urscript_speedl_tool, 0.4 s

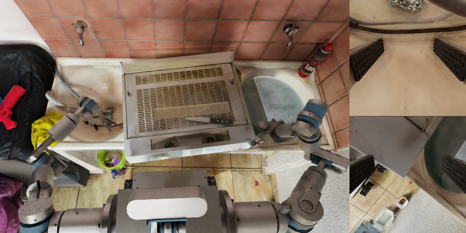R 380 961 323, -5 96 28, 75 -15 64, 92. L -427 1294 459, -1 100 -4, 99 0 -11, 74. Camera 1133, 1 92 39, 100 -1 0

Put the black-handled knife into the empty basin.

speedl(in_tool([0.000, 0.000, 0.000, 0.00, 0.00, 0.00]), a=5) # right
rq_move(3) # right
speedl(in_tool([-0.025, -0.001, -0.053, 0.00, 0.00, 0.01]), a=5) # left
rq_move(46) # left
